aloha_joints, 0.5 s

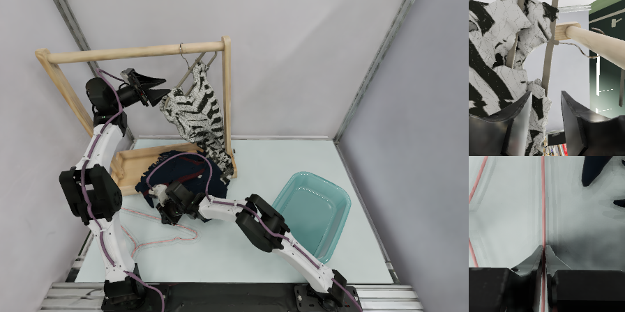R joints 60 147 114 -5 -20 4, 263 280 20, 7 81 -58, 93 -27 -27, 4. L joints 10 122 119 28 66 -111, 525 230 467, 52 -83 18, -12 14 98, 35. Camera -111 -7 825, 67 0 -74, 1 -100 0
[0.170, 2.135, 2.077, 0.482, 1.146, -1.944, 0.41, 1.042, 2.565, 1.982, -0.094, -0.356, 0.073, 0.04]

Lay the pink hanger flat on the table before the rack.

[0.161, 2.139, 2.088, 0.486, 1.134, -1.951, 0.42, 1.042, 2.565, 1.982, -0.094, -0.356, 0.073, 0.00]
